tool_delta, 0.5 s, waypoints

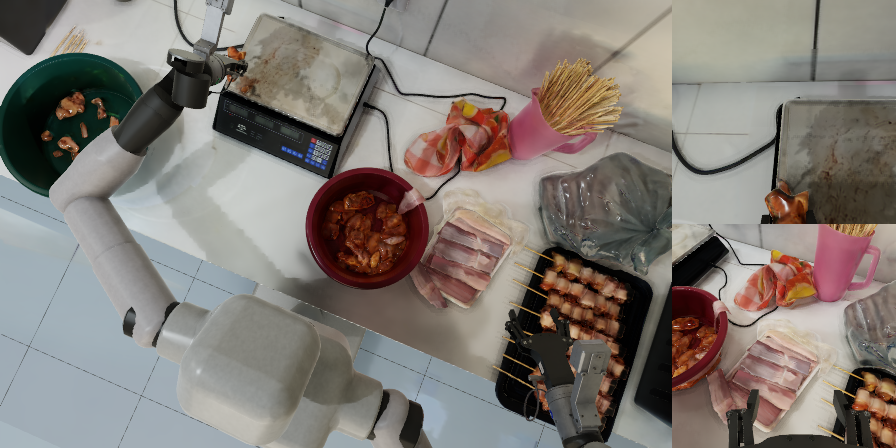R 374 804 -77, -2 61 80, 100 1 2, 70. L -233 906 485, 9 83 55, 95 10 -30, 34. Camera 1078, 0 99 12, 100 0 0

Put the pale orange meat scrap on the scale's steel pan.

L515545528496488512497
